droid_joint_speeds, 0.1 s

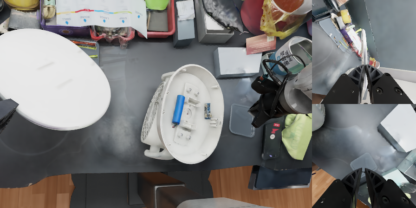R joints 25 -49 -70 -125 115 30 -23, 250 -204 101, 0 1 -100, 72 -70 -1, 8. L joints 168 -66 -157 -130 -141 56 6, 225 347 317, 76 -48 -44, 31 -33 89, 8. Camera 152 196 712, 19 -18 -97, -3 -98 18

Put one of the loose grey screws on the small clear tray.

[-0.42, -0.06, 0.01, 0.27, -0.21, -0.31, -0.06, 0.93, 0.00, 0.00, 0.00, 0.00, 0.00, 0.00, 0.00, 1.00]
